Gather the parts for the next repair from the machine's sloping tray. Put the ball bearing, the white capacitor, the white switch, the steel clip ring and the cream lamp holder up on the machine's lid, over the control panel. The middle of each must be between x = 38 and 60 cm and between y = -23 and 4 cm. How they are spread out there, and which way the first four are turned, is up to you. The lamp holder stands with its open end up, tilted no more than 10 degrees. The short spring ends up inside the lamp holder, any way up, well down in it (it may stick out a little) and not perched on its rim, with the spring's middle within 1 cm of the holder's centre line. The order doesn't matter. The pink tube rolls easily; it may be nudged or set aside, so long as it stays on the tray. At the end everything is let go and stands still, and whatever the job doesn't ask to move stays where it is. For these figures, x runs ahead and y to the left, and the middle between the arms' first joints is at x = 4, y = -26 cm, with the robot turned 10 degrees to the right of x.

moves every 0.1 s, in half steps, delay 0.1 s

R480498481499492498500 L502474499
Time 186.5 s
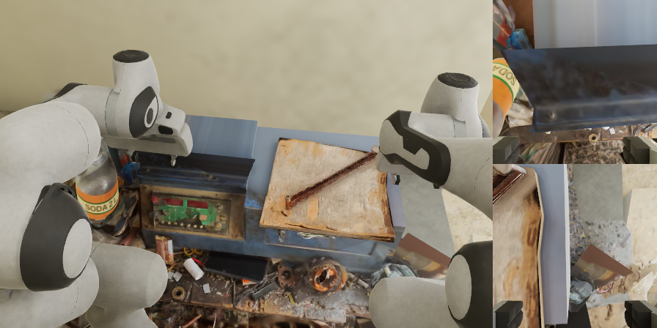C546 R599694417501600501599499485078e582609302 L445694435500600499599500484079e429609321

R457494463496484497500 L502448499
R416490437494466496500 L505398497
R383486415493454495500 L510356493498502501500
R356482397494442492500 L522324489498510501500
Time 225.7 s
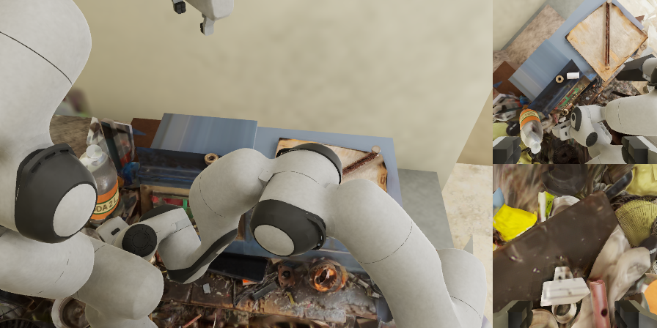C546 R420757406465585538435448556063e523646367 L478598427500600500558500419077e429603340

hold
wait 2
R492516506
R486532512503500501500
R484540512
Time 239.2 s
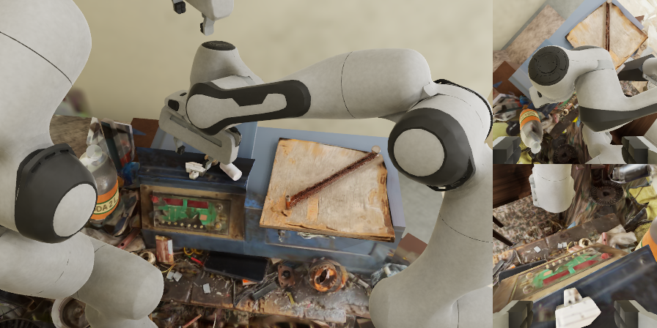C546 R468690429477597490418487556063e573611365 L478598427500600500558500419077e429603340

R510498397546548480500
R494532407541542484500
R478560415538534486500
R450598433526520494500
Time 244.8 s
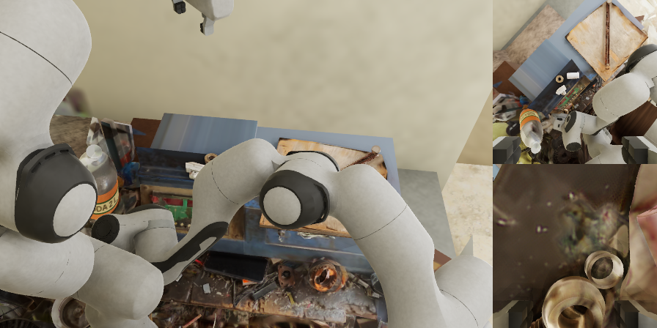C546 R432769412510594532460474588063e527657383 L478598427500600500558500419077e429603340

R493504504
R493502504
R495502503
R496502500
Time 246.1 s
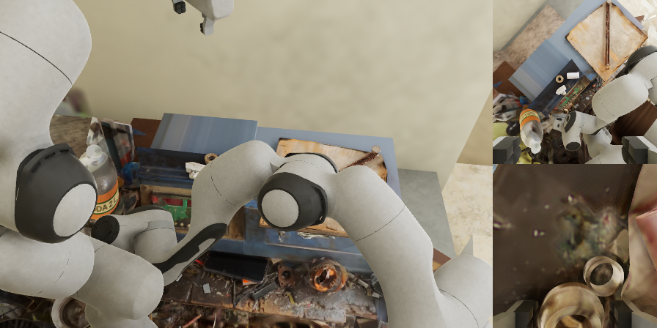C546 R430770412509594532459474588055e526658382 L478598427500600500558500419077e429603340

R502500499499500498495
R503500501499500498493
R503500501501500497495
R503498501501500497495
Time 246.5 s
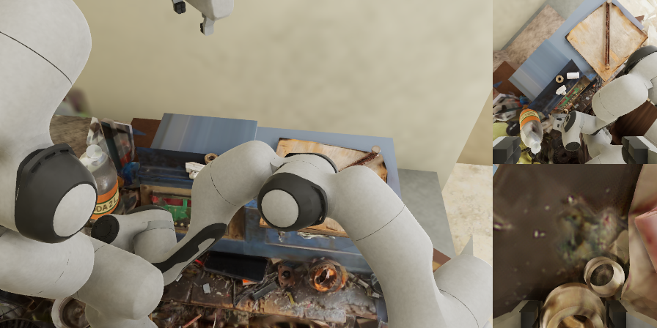C546 R430770412509595531459475588048e526658382 L478598427500600500558500419077e429603340

R503498501501500497506
hold
hold
hold
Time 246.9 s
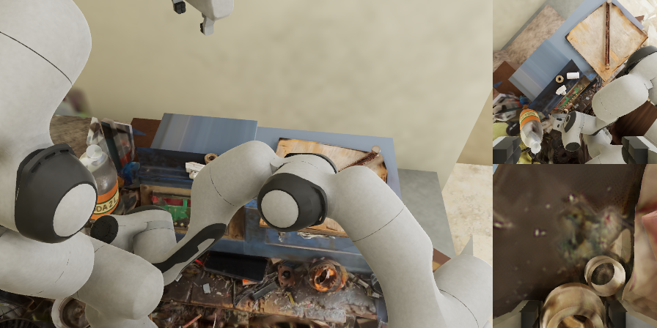C546 R431770412510594532459475588048e526658382 L478598427500600500558500419077e429603340

hold
R504498494499500503500
R505496488498500505500
R503494483495500509500
R501494479495500512500
R499492476494500514500
R498490474495502516500
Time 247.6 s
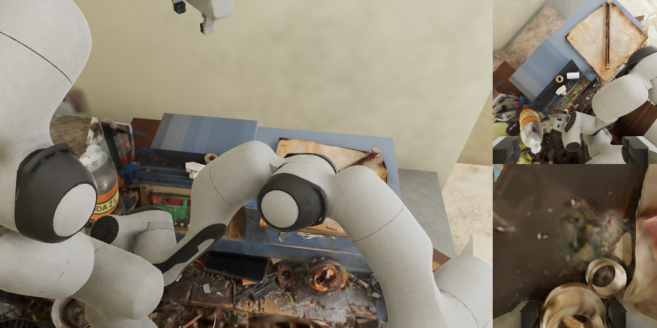C546 R430770411508595531459475588048e526658382 L478598427500600500558500419077e429603340

R501476475493502517500
R505464473494502519500
R512430474493498517500
R519400475493494517500
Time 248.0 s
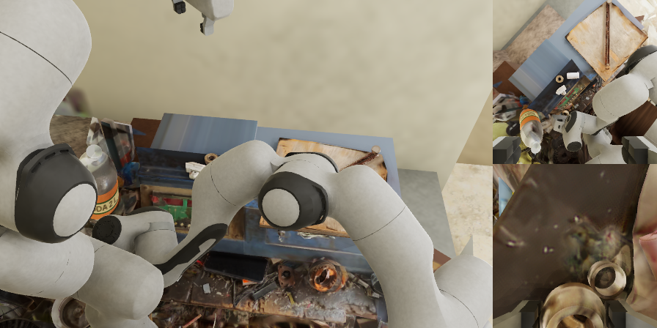C546 R428769409503596529460474588048e527657382 L478598427500600500558500419077e429603340

R540360478498474505500
R562332476505454496500
R581312483508442489500
R594306487512436483500
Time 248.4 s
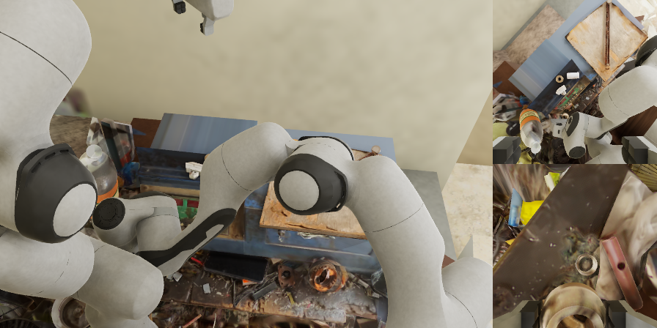C546 R429747408496596529446474580048e536643382 L478598427500600500558500419077e429603340

R603308505510438484500
R605316520508440485500
R603326541503444488500
R599336556500448487500
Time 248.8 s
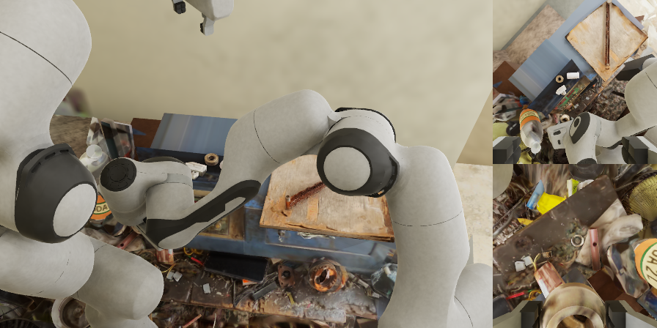C546 R438718412492595529423476559048e550626377 L478598427500600500558500419077e429603340

R581352565498452487500
R564368567497456488500
R541402565497458490500
R521430565496460493500e521496507
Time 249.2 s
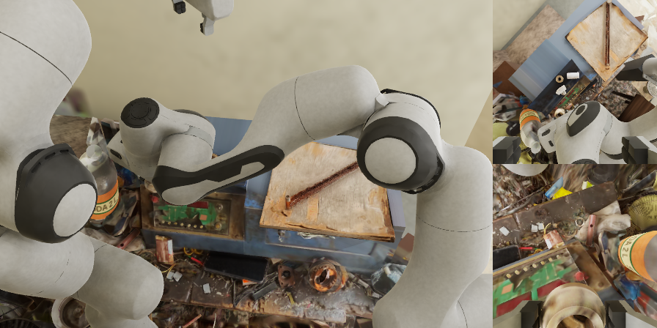C546 R447696425491596525410481540048e561618374 L478598427500600500558500419077e429603340

R494472574495458494500
R474504584493456495500
R465536579491462495500
R461558570492470497500
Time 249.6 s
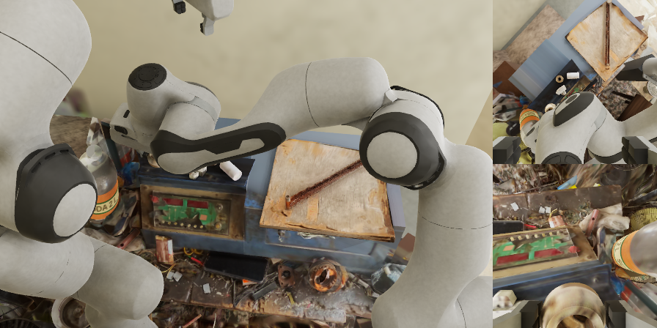C546 R447691436489597521403485521048e561621378 L478598427500600500558500419077e429603340

R476566541495480498500
R491562513499488498500
R498542501502494499500
R499524498505496502500
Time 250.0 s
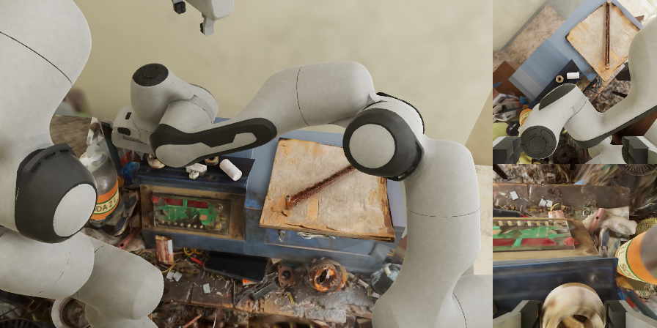C546 R445701441489598515402487514048e559627386 L478598427500600500558500419077e429603340

R497508499507496501500
R494504501508498503500
R495502503508498503500
R493502504508498503500
R494502505508498503500
R494504505507498501500
R494502505505500502500
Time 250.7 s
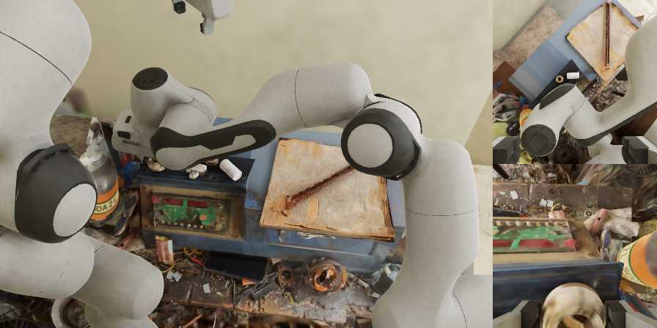C546 R445702440489598515402487513048e559628386 L478598427500600500558500419077e429603340

R494502505506500504500
R495502507506500504500
R494502505506500504500
R495502504
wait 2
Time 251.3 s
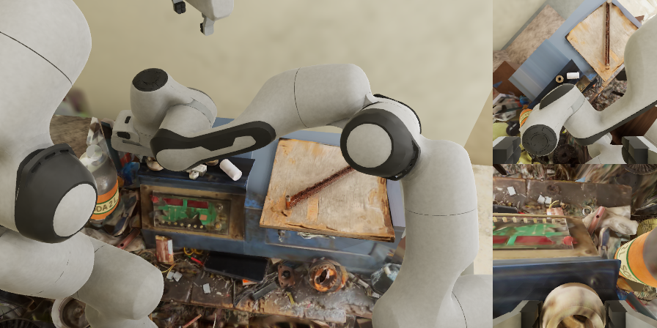C546 R444702441488598517402486512048e558628387 L478598427500600500558500419077e429603340

hold
R503502496
R503502496
R503502496
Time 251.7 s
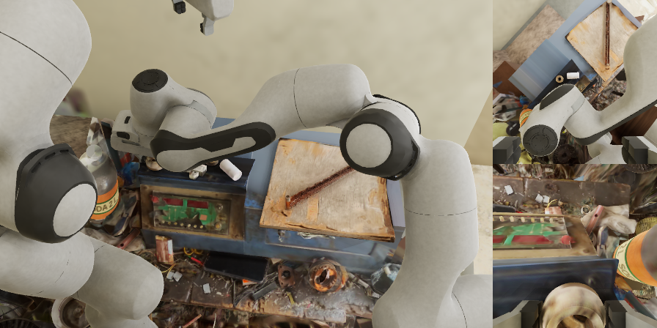C546 R444702441487598517402485513048e558628387 L478598427500600500558500419077e429603340

R504500498
R504500498
R504498500
R504498500
R504498500502500499517
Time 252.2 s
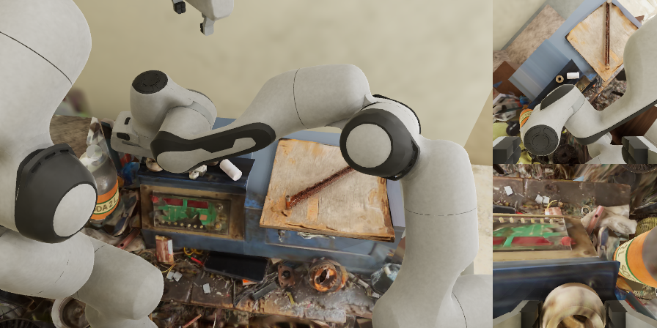C546 R444703441488598517402485513048e558628387 L478598427500600500558500419077e429603340

R504498500502500499517
R504498500501500497511
R504498500
R504498500
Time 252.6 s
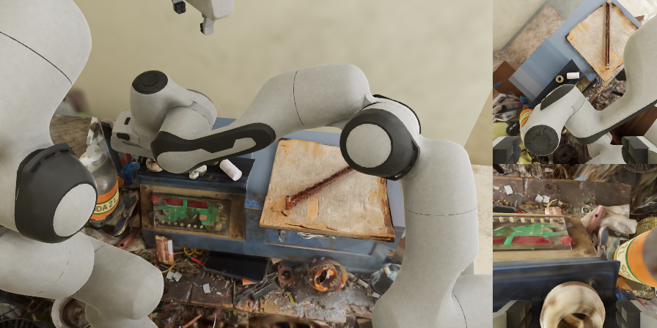C546 R444703441488598517402485513065e558628387 L478598427500600500558500419077e429603340

R504498498
hold
hold
R500480500
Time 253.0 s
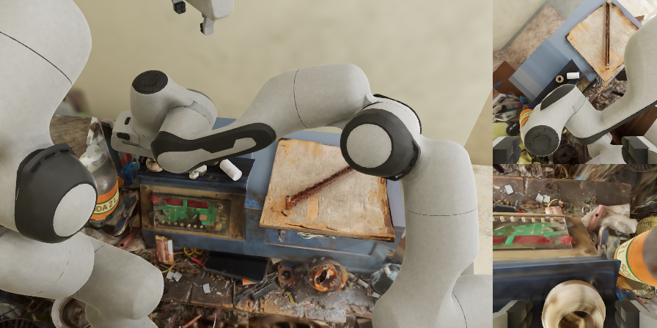C546 R444703441488598518402485513064e559628386 L478598427500600500558500419077e429603340

R497462499
R512452479
R524450457496498500500
R536478424493496499500
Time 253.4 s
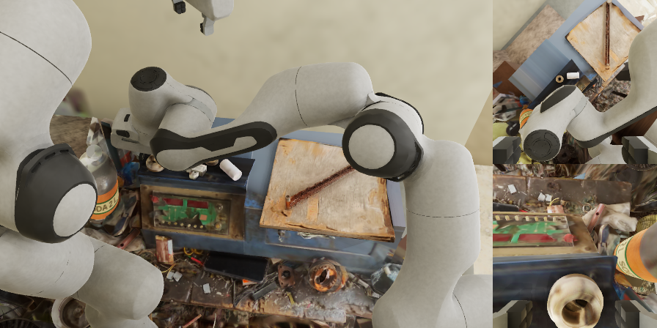C546 R445699441489597519402486513064e559626384 L478598427500600500558500419077e429603340

R547508401492494497500
R537552393491492495495
R521582394491492495495
R485616405489494496493
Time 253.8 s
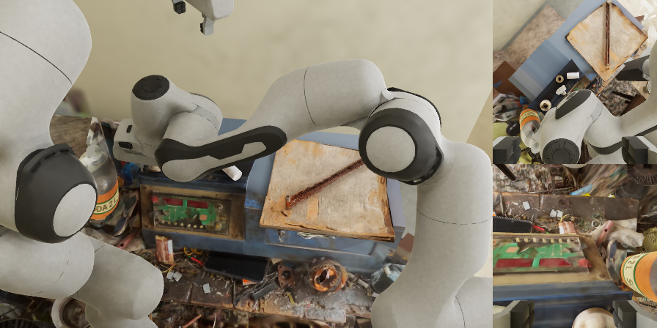C546 R449700428491598517401490510058e562621380 L478598427500600500558500419077e429603340

R453638418488494497493
R423654433489494496495
R403666443489496496493
R386670458490496498493
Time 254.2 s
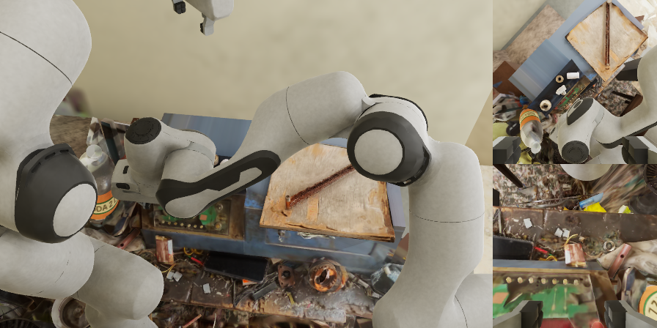C546 R446722413497599514400496507046e555627382 L478598427500600500558500419077e429603340

R374668475492498497493
R370658488493498499500
R370652499495500498500
R386630504
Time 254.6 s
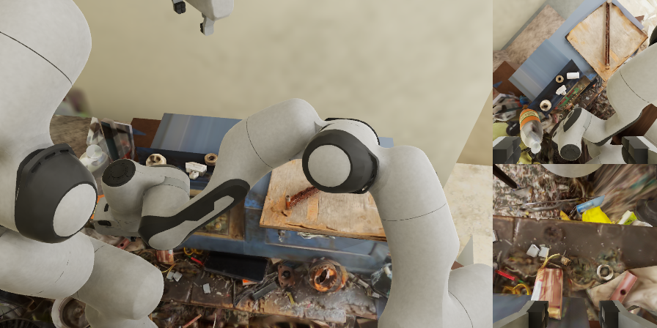C546 R432744408499599512400499505039e540643386 L478598427500600500558500419077e429603340

R401612506496502497500
R429584506
R453562505
R470538506
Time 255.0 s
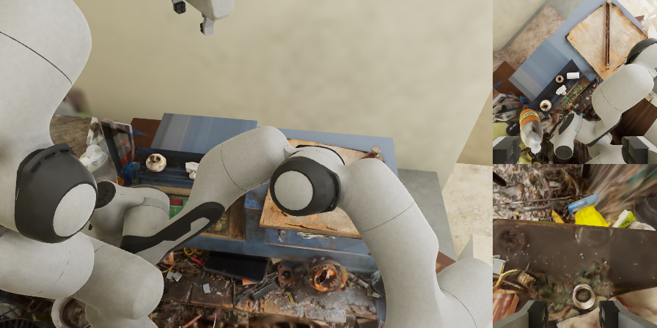C546 R422757407500599512400500505039e530656386 L478598427500600500558500419077e429603340

R479524508e479532493
R484514508
R486512503
R486512498
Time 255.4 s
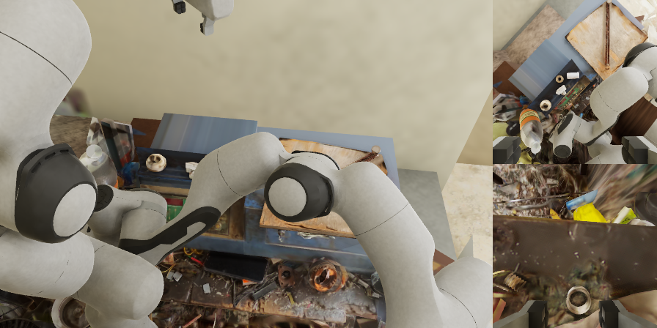C546 R421759409501599513400500506039e529659385 L478598427500600500558500419077e429603340

R487510495
R488512497
R491512500
R496510500
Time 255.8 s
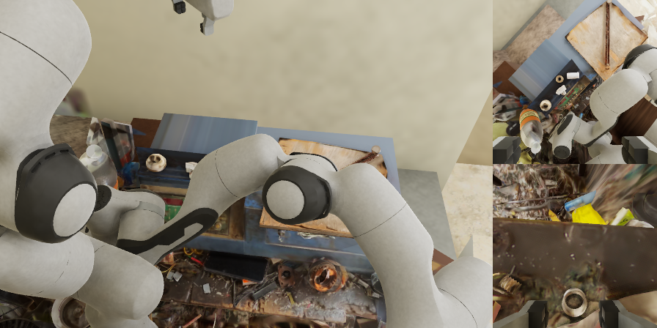C546 R420760408500599511400500506039e528660385 L478598427500600500558500419077e429603340

R499506503
hold
hold
R501494497
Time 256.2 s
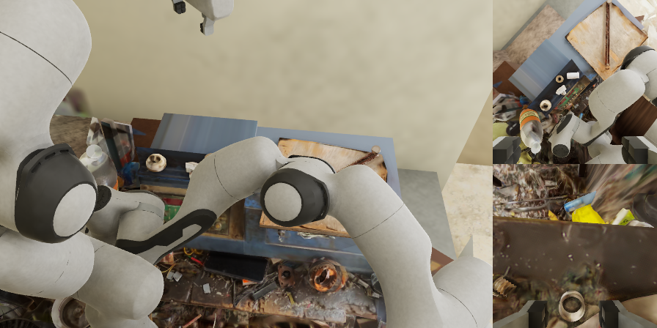C546 R419761409501599511400500506039e527661385 L478598427500600500558500419077e429603340

R501496497
R501496497
R501496497
R502496499
R502496499
R502496499
R498516501
R495534503
R495554504
R496570506502500499500
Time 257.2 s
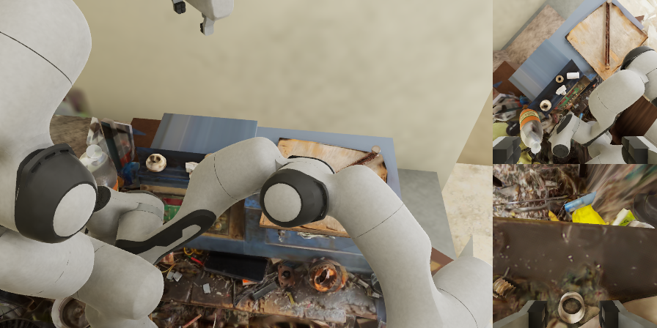C546 R419762408501599510400501506039e526663385 L478598427500600500558500419077e429603340

R495562513506498499500
R494548521512498501500
R494530525515498504500
R494518525518498505500
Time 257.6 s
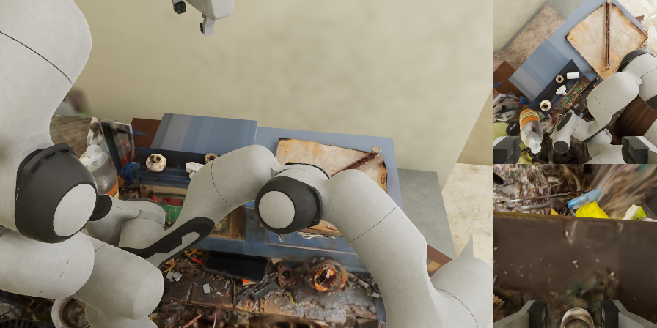C546 R421770409504599512400503505039e525666384 L478598427500600500558500419077e429603340

R495512522516500505500
R495508518513502505500
R495506512511502504500
R495506509509502505500
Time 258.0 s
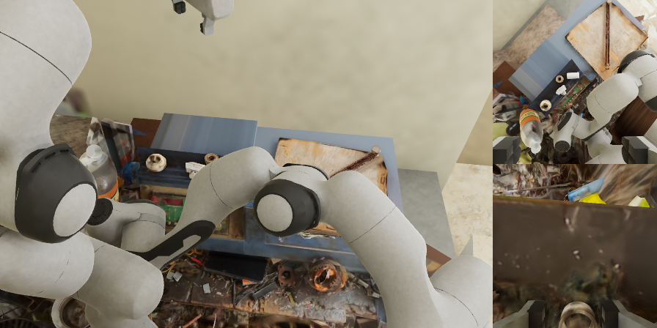C546 R421770411504599516400503505039e524667384 L478598427500600500558500419077e429603340

R497506508509502505500
R497506508507502505500
R497504508507502505500
R497504508507502505500
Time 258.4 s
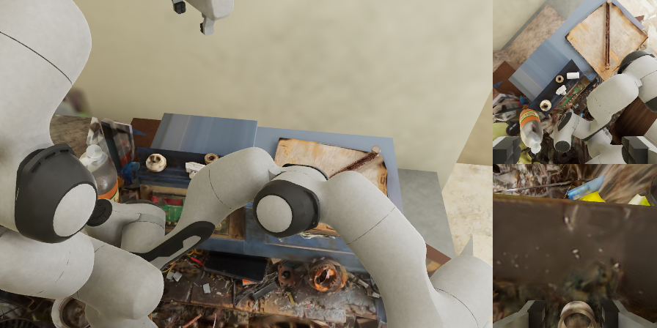C546 R421770411504599517400503505039e524667384 L478598427500600500558500419077e429603340

R497504508507502505500
R500504504506500504500
R500504500
R503504496
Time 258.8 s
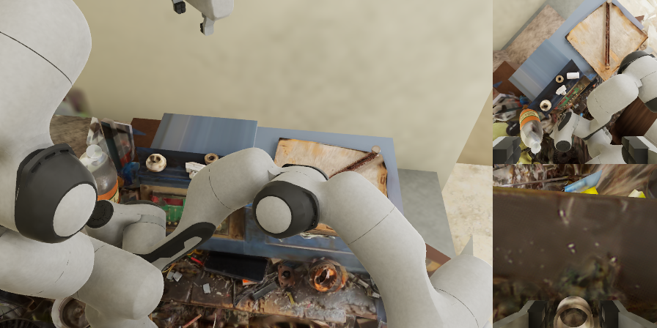C546 R420771412502598520400501505039e524667383 L478598427500600500558500419077e429603340

R503502496
R504500498
hold
hold
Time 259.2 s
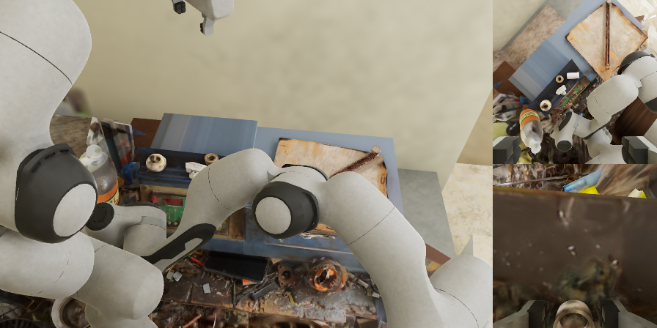C546 R420771412502598520400501505039e524667383 L478598427500600500558500419077e429603340

hold
R503496501
hold
hold
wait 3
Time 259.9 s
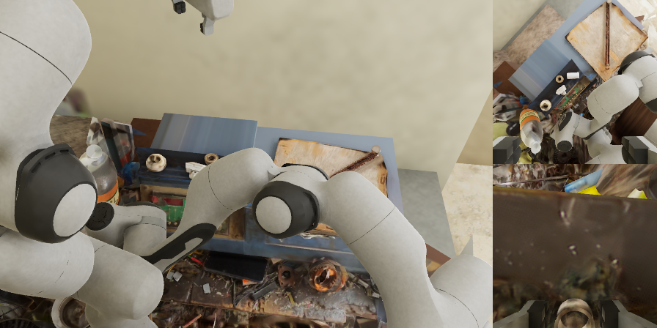C546 R420771412502598520400501505039e524666383 L478598427500600500558500419077e429603340

hold
R502502499498500501495
R500502500498500501495
R499500498498500501493
R499500498498500501493
R498500496498500501495
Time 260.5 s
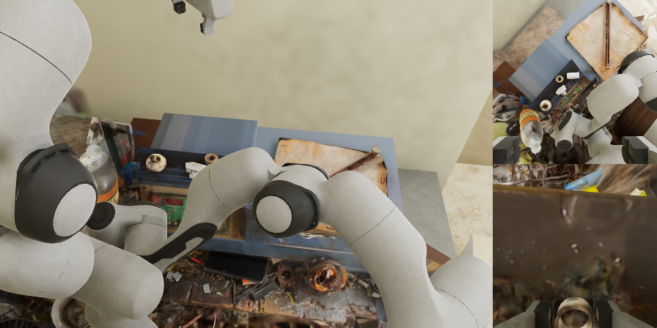C546 R421771412502598520400501505027e524666384 L478598427500600500558500419077e429603340

R498500496500500500493
R498500496499500498495
R499500498499500498495
R499500498499500498506
